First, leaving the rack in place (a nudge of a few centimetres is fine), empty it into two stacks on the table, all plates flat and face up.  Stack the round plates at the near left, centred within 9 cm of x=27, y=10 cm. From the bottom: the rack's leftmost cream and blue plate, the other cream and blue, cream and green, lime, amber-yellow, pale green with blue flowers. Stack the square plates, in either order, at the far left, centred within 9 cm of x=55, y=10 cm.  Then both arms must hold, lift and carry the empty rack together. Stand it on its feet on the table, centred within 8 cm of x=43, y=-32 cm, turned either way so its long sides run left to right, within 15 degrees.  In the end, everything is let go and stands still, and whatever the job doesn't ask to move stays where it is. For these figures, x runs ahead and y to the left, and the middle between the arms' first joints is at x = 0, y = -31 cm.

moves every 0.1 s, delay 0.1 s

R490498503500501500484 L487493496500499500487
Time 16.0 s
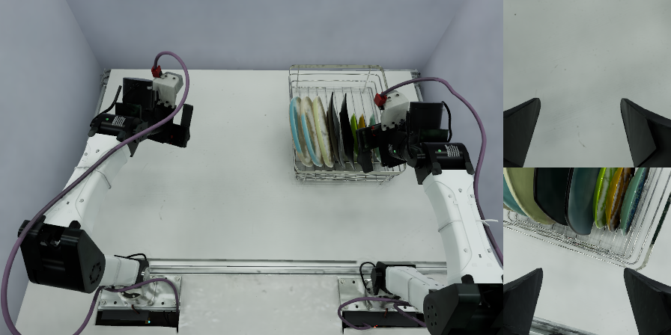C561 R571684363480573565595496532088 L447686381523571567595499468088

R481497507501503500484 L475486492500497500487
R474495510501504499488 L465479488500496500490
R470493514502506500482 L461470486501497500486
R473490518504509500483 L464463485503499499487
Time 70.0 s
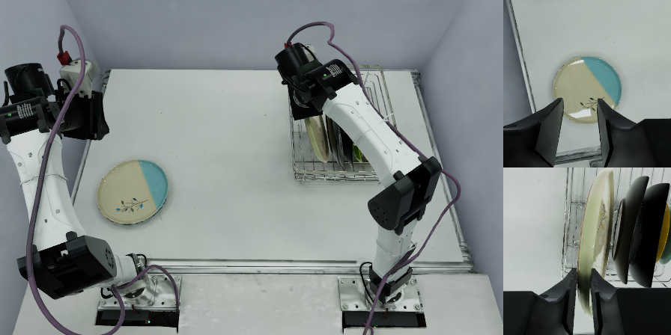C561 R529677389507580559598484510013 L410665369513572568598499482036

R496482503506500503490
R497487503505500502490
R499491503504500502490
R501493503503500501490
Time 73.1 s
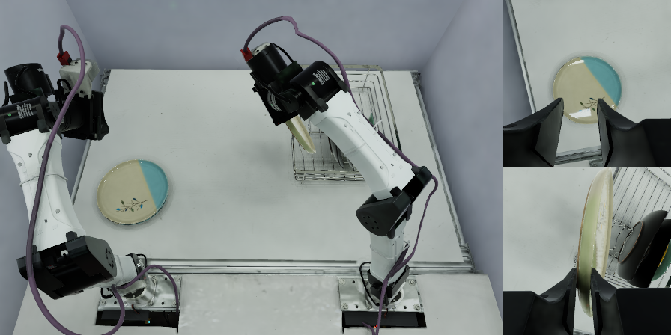C561 R511664377489577563585474546013 L410665369513572568598499482036

R453504490508475490490
R456507494511476491490
R456511498512477491490
R456517498513477492490
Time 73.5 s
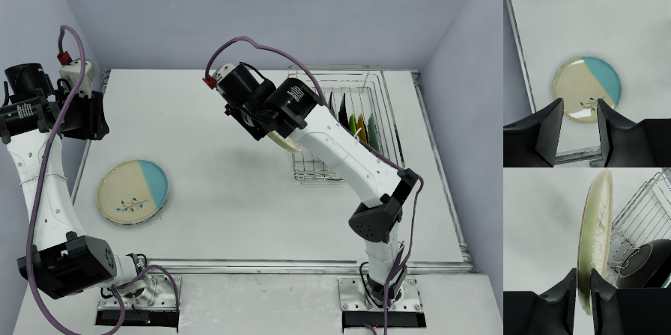C561 R496669370480576562565463567013 L410665369513572568598499482036

R457510496515476494490
R456507498517476498490
R458500497519476501490
R458493498520476504490
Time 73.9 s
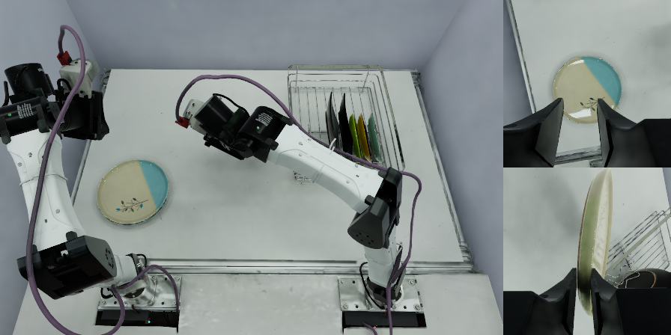C561 R486682365474576559540453578013 L410665369513572568598499482036

R457489497520475507490
R454489497520474509490
R452493496519474510490
R450495495519473511490
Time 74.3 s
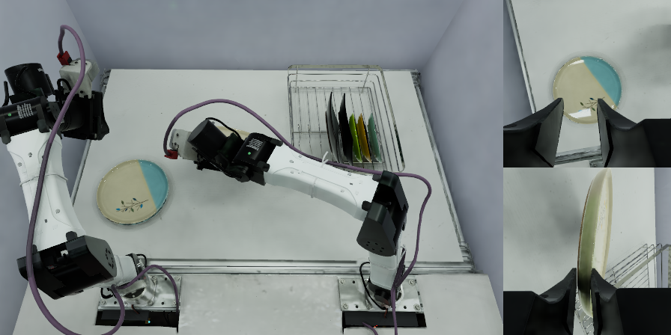C561 R479688363464571561522444579013 L410665369513572568598499482036

R448495494519472512490
R447493493519471513490
R445489492519471515490
R442486492519471517490
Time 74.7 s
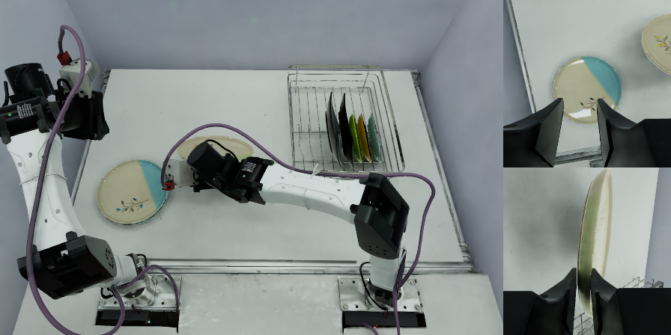C561 R471699359451567556501436577013 L410665369513572568598499482036

R440487491519470518490
R438491490518470517490
R437497489518469516490
R437504488517469515490
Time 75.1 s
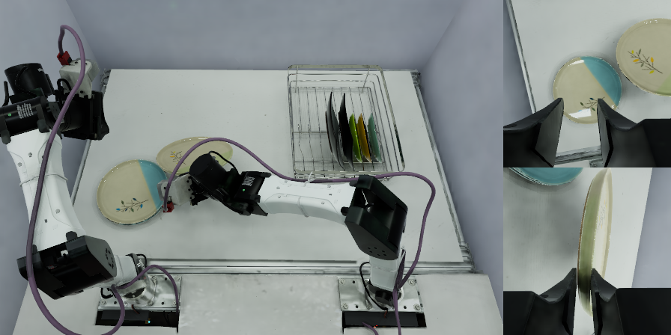C561 R459704357434557548485427567013 L410665369513572568598499482036

R438508486517468515490
R440507485517468515490
R440502484517468517490
R441496484518467518490
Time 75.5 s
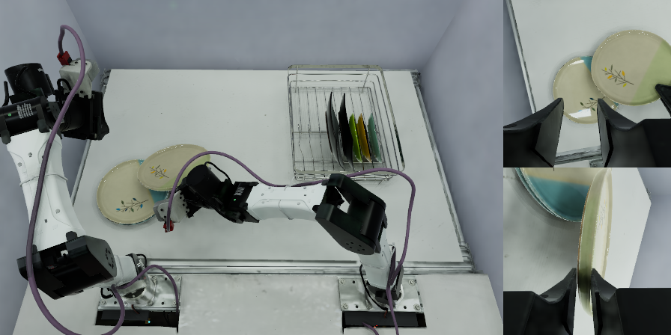C561 R450715355425555536471423556013 L410665369513572568598499482036

R444491484517468519490
R453487485513472517490
R458488484511473515490
R462489484509474514490
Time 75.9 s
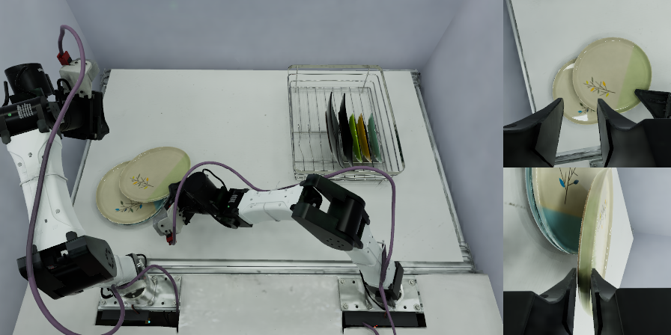C561 R440722352415547524464415538013 L410665369513572568598499482036

R465490485509475514490
R470489488507479513490
R475489490506481513490
R478488492505482512490
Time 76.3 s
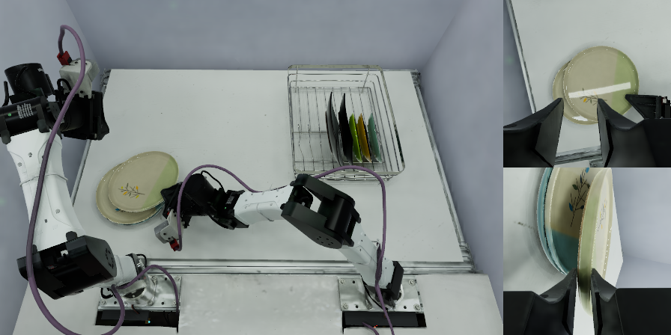C561 R435725350411544514461412527013 L410665369513572568598499482036

R479489493504483512490
R480489494504483512490
R481491492504483512490
R481492490505482511490
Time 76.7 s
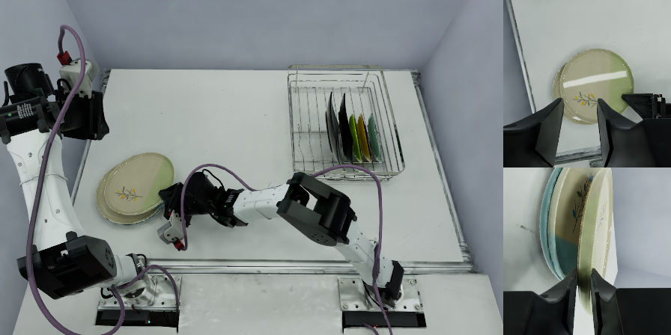C561 R434726351410542509461411522013 L410665369513572568598499482036

R482490489503484511490
R484489488502486510490
R485487488501488510490
R486487488500489509490
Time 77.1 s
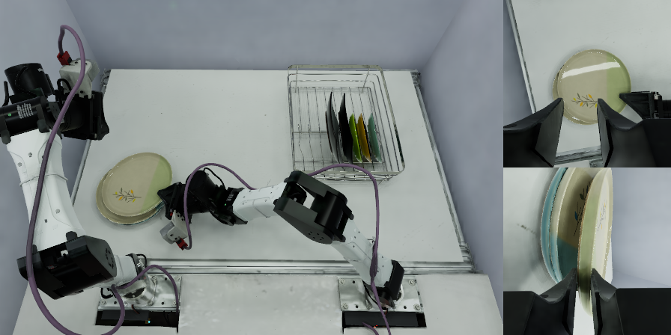C561 R433728352409541506461410517013 L410665369513572568598499482036

R486486488500489509490
R486486488500490509490
R487486489500490509490
R489486490500492508490
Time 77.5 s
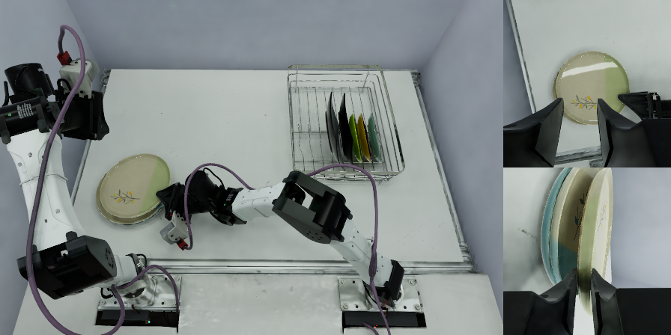C561 R432728350408539502462409516013 L410665369513572568598499482036

R492485492500493507490
R494484495501495506490
R495484499501498505490
R496485502502500505490
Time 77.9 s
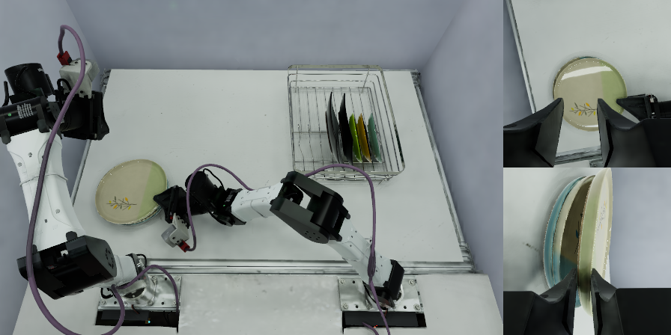C561 R430728348407537496463409516013 L410665369513572568598499482036

R496485505503501505490
R497486506503502504490
R498489505502502503490
R499492504
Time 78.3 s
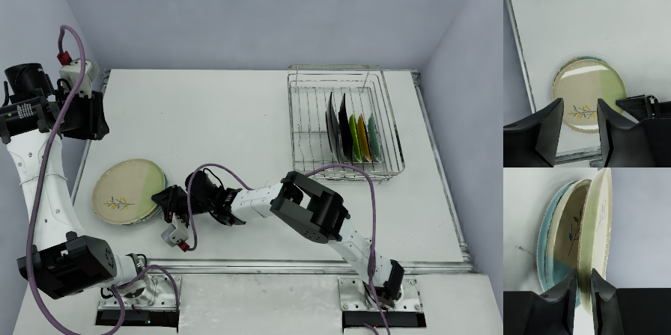C561 R429726347406534495465407515013 L410665369513572568598499482036

R500495504
R501496503
R500496503
R500496503
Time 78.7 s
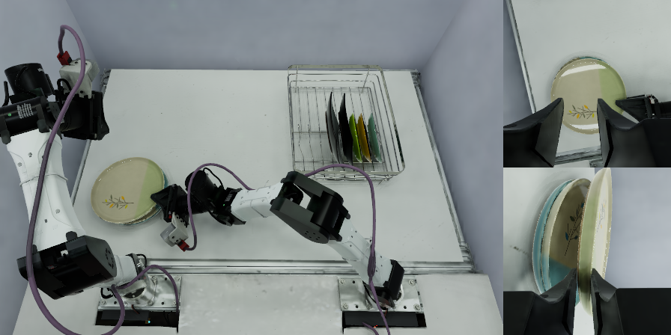C561 R429726348406534496466407514013 L409665369513572568598499482036

R500496502
R500496501
R500496501
R500496500
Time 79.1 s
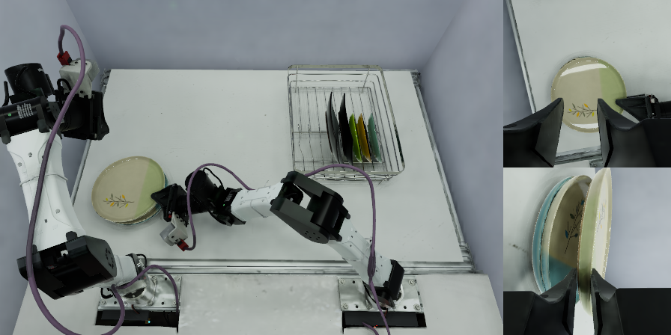C561 R429726348406534497466407515013 L409665369513572568598499482036

R500496500
R500501503500498500490
R500505507499496500490
R500505506499496500490
R500513503499495499490
R501523498498496497490
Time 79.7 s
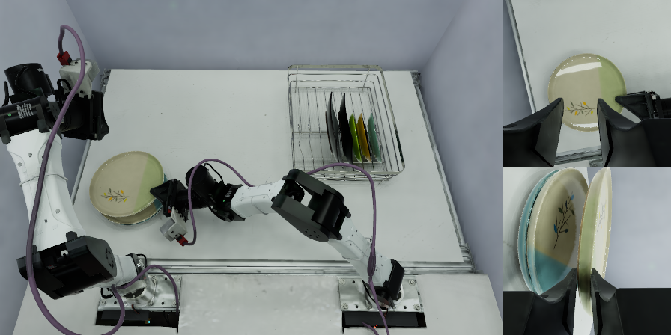C561 R429722352405531498469406514013 L409665369513572568598499482036

R501531492498495496490
R500531490498495496490
R500532490498495496490
R500530491499495497490
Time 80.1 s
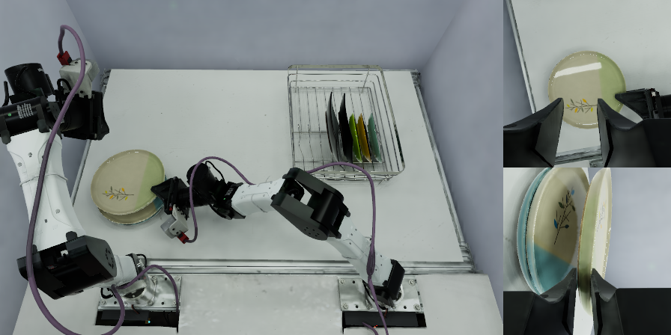C561 R429725352405532497468406515013 L409665369513572568598499482036

R500529492499496497490
R500527492500496498490
R500525493500496498490
R500522493500496498490
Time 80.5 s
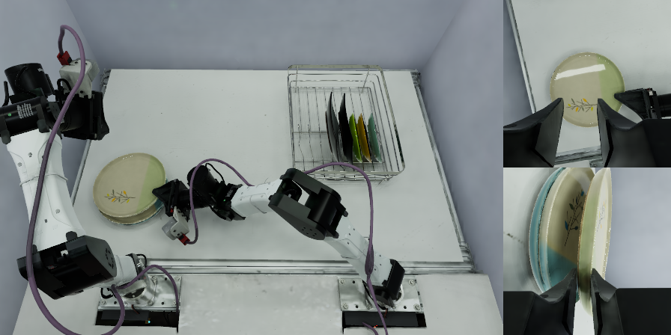C561 R429727352405532496467407515013 L409665369513572568598499482036

R500520492500496498490
R500519492500496498490
R500519492500496498490
R500519492500496498490
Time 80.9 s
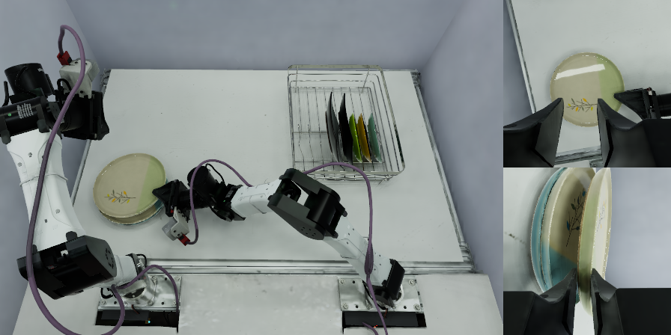C561 R429728352405532496468406515013 L409665369513572568598499482036

R501519493499496497490
R501515494499497498490
R501509495
R501508496498499498490
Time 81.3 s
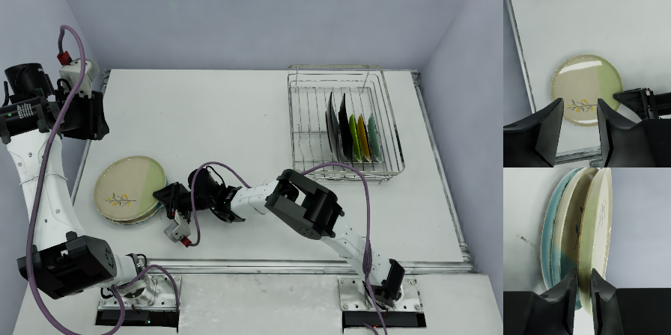C561 R429730351405532494468406513013 L409665369513572568598499482036

R501508497498499497490
R502507497498500497490
R502507497498500497490
R502507497498500497490
R502507499498500497490
R502507499498500497490
R502507499498500497490
R502507498498500498490
R502507499498500498490
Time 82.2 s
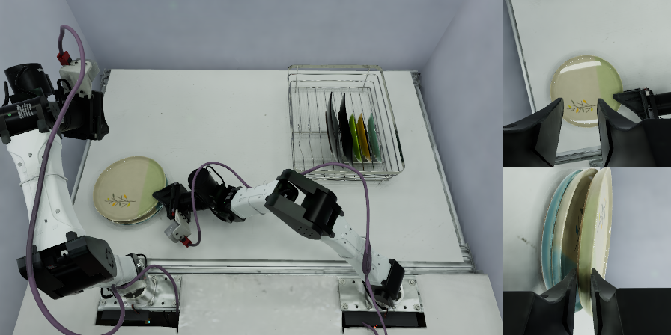C561 R429730351405532493468406513013 L409665369513572568598499482036

R503507500
R502507499
R502506498
R502506498
R502506499
R502506499
R501503499499500494514
R501500499499500490507
R503499500500501486513
R506496501501502485500
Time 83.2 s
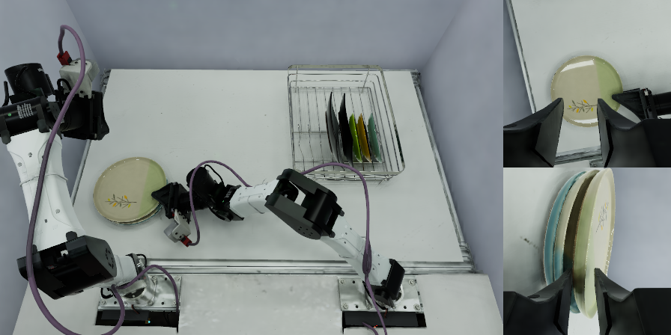C561 R428731351407536491463408513022 L409665369513572568598499482036

R514493500501502488506
R520492499501503490500
R530487498501503493500
R539483498502504495500
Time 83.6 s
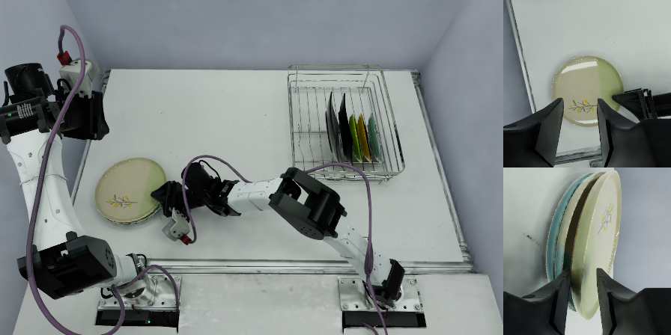C561 R431730350410543490456411513028 L409665369513572568598499482036

R543477499498510498500
R543473502493517500500
R544473509489523502500
R546480514486527502500
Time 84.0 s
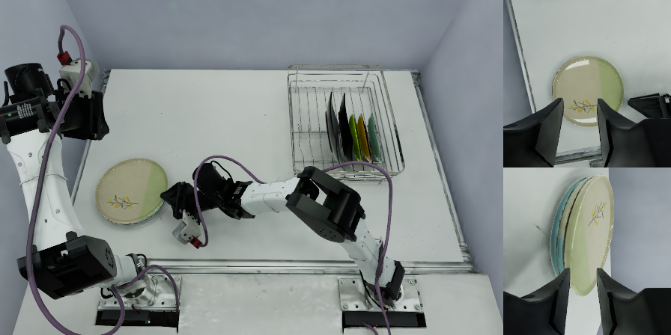C561 R439722347410542492457411516028 L409665369513572568598499482036

R550487517484529501500
R552490520483531501500
R554491523483531502500
R556491524483532502500
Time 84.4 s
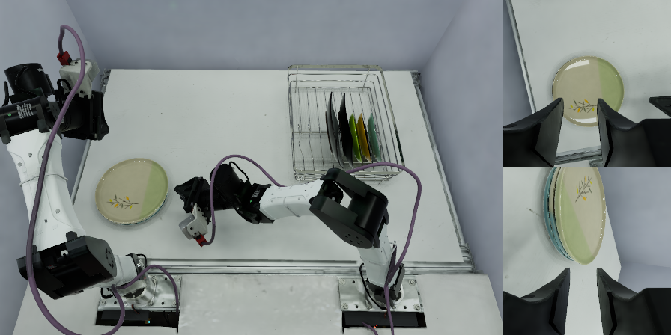C561 R450715348408538506466413535028 L409665369513572568598499482036

R557492524482532502500
R558494524482532502500
R558496524482531502500
R559499523481531502500
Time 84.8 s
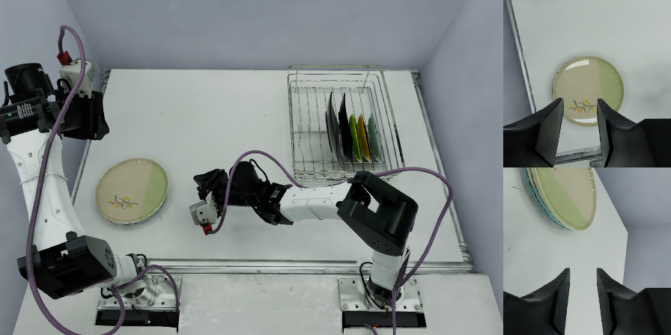C561 R462708352409534522482417553028 L409665369513572568598499482036

R560503523481531501500
R561507521480531500500
R562510520479531499500
R563514518479531498500
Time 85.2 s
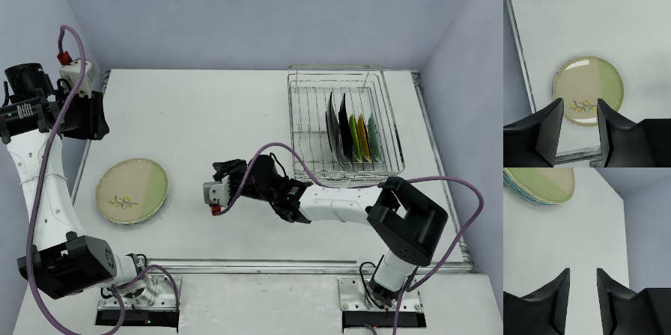C561 R473700358413531538501424565028 L409665369513572568598499482036

R564516517478531498500
R565518516478531498500
R565519515477531498500
R566520514477530497500
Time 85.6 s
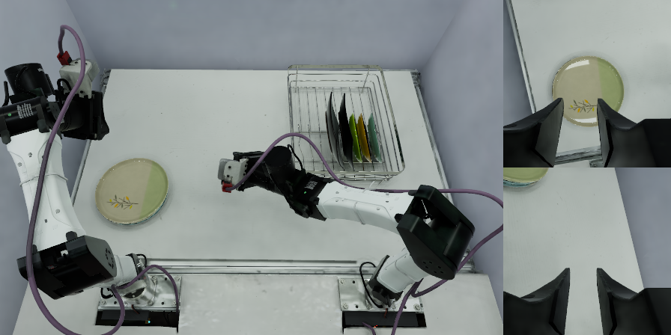C561 R485694363421532552522435573028 L409665369513572568598499482036

R566520513477530497500
R565519512477530498500
R563515512478530498500
R561509512479530499500
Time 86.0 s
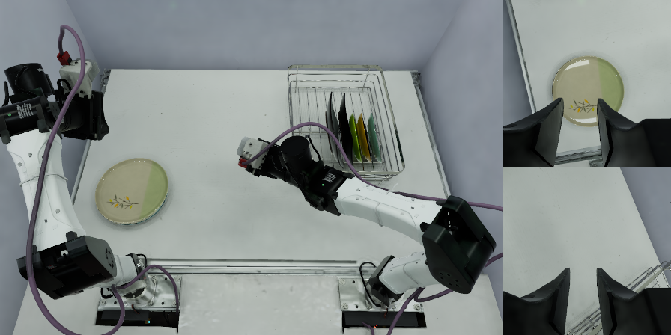C561 R501693368434541563543451576028 L409665369513572568598499482036

R561504513480530500500
R561502512480530501500
R562504510479530500500
R561506509479530500500
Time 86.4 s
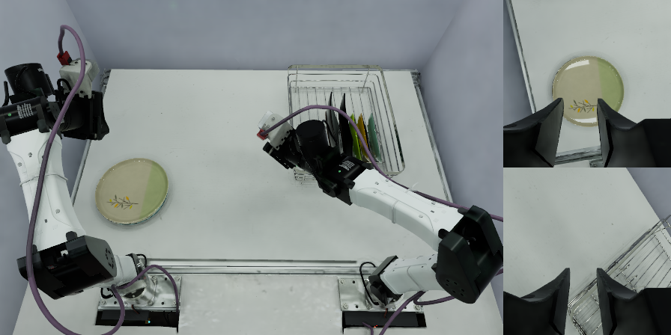C561 R513688373445546570560463571028 L409665369513572568598499482036

R560507507479529500500
R561509506478529500500
R559509505478529500500
R557510504478529500500
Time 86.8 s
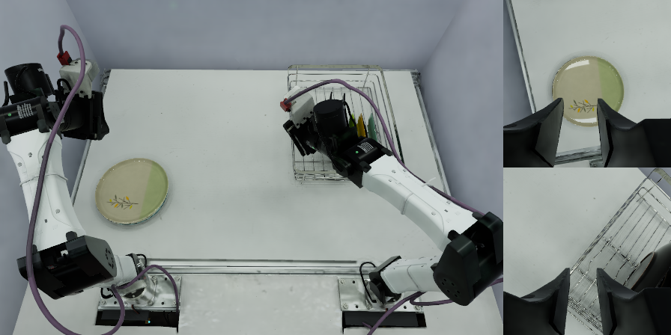C561 R526683378458553574577477560028 L409665369513572568598499482036

R552516503477528500500
R547523501477526499500
R539527498479522497500
R534527496480520497500
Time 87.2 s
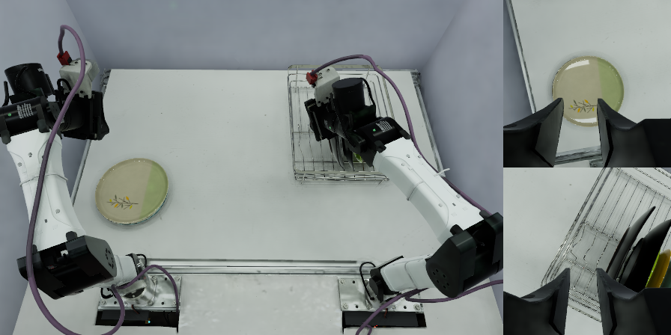C561 R538679383472562573590491543028 L409665369513572568598499482036

R531524496482519497500
R531522497484519497500
R529521497485517496500
R527522496486517496500
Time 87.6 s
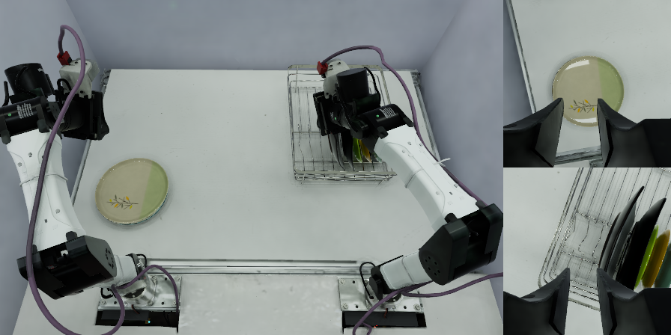C561 R542680385478568569594498533028 L409665369513572568598499482036

R525522496486517496500
R525523497486517496500
R526523497485518496500
R524521496487516496500
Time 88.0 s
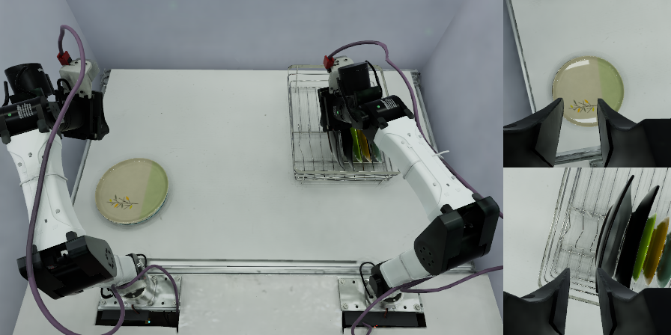C561 R544681387482573566597502524028 L409665369513572568598499482036

R521520494489513495500
R519520491491509494500
R518518491492508493500
R517517492493507493500
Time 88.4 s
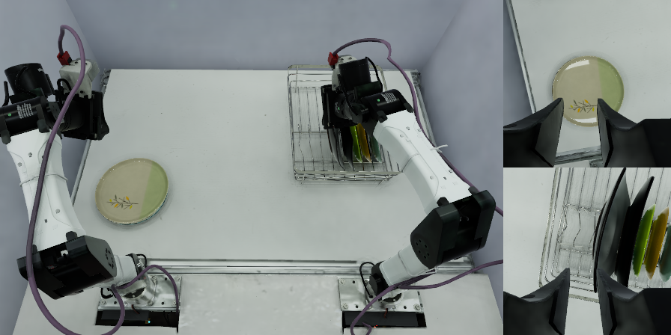C561 R545682387484575565598504519028 L409665369513572568598499482036

R517517493493507493500
R516516494494506494500
R513513495495505495500
R508508496497503497500
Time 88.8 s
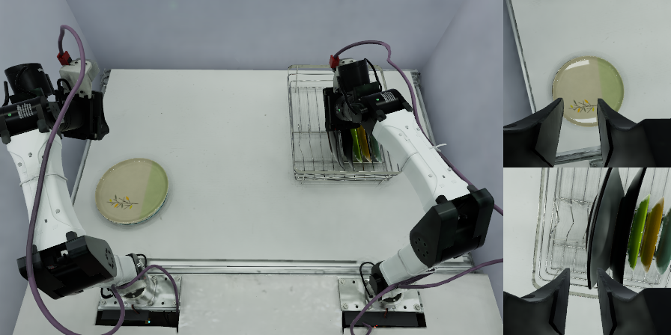C561 R548684386490578562599501515028 L409665369513572568598499482036

R503505497
R501504498
R499503499
R499503499
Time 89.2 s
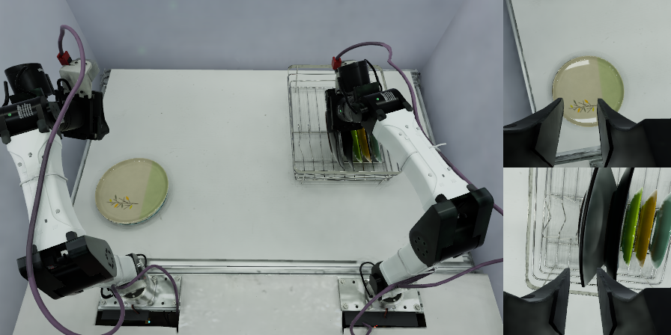C561 R550685386493579561599499512028 L409665369513572568598499482036

R499503499
R499503499
R498501500
hold
R498499501
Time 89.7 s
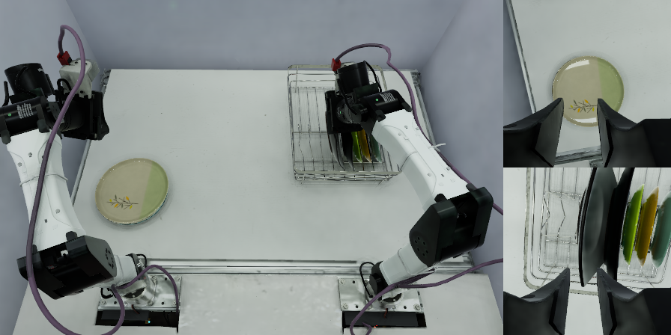C561 R550686385493580560599499512028 L409665369513572568598499482036

R498499501
R498499501
R498499501
R498499501
R498499501
R498499501
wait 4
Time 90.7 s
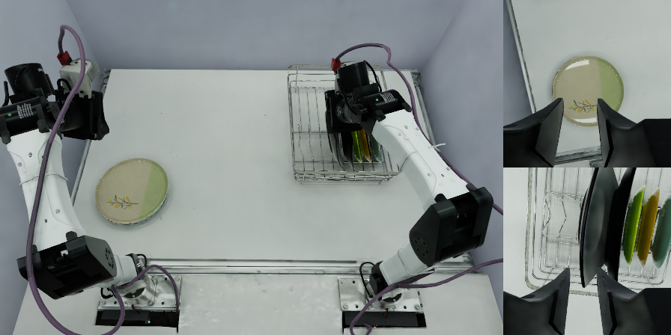C561 R550686385493579560599500512028 L409665369513572568598499482036

R498506505497500499500
R496512511494501499500
R496511511495501499500
R497509511497501500500
R499503508
R499500509
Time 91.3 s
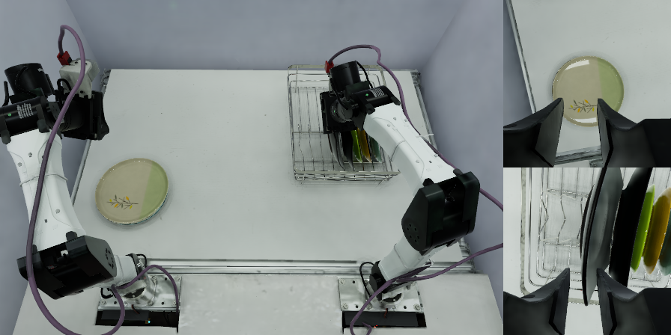C561 R548692388494583555599499513028 L409665369513572568598499482036

R499500509
R500503510
R500504509
R501505509
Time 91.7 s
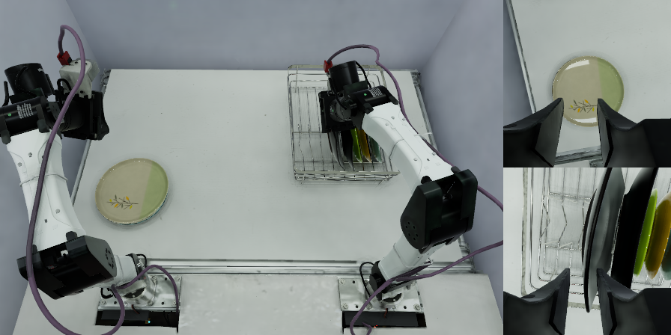C561 R548693390493582556599499513028 L409665369513572568598499482036

R501506509
R502507508
R503507507
R503506505
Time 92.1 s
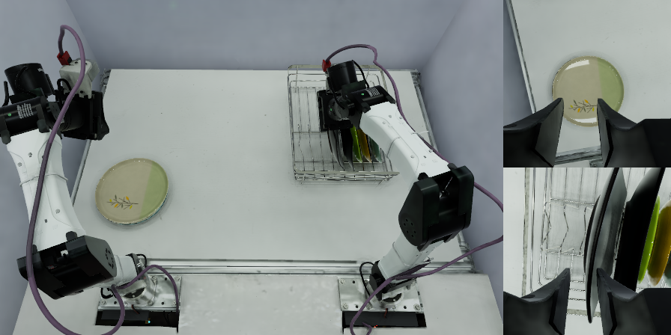C561 R547695392493582557599500513028 L409665369513572568598499482036

R504504503
R504503502
R504503501
R504503501
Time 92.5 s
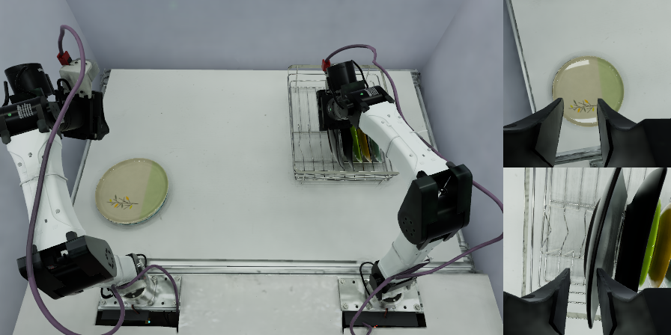C561 R547695393493582557599500513028 L409665369513572568598499482036

R504503501
R502502500
hold
hold
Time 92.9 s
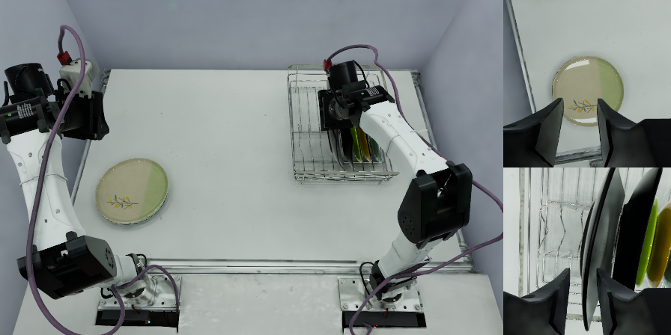C561 R548696393494582557599500512028 L409665369513572568598499482036

hold
R500500499500500500472
R500500499500500500472
R500500499500500500483
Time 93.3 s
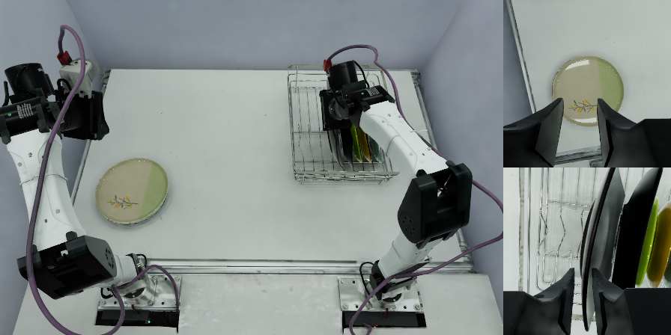C561 R548696393494582557599500511012 L409665369513572568598499482036

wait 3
R502494500500499502496
R504489501500499504496
R502482502500499504496
R500474502500499503496
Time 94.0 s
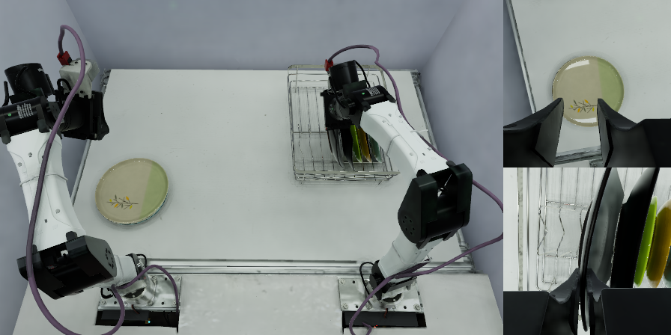C561 R549696393493582556599502511006 L409665369513572568598499482036

R497467502
R494461503
R487453504505499499496
R481446506507500497496
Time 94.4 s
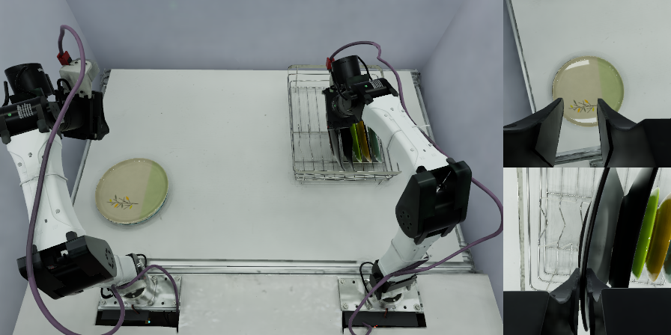C561 R549694392492586550599503511006 L409665369513572568598499482036

R469442505509500492496
R459441501509500489496
R466452500509500492496
R481463500508502496496
